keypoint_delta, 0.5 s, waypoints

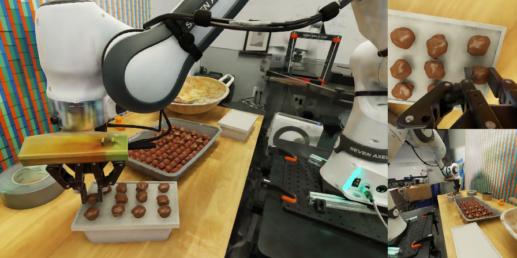R -176 335 345, 0 100 0, -97 0 -25, 22. Camera 414, 4 43 90, 100 -9 0

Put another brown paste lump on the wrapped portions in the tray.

R502472502498499498507499500
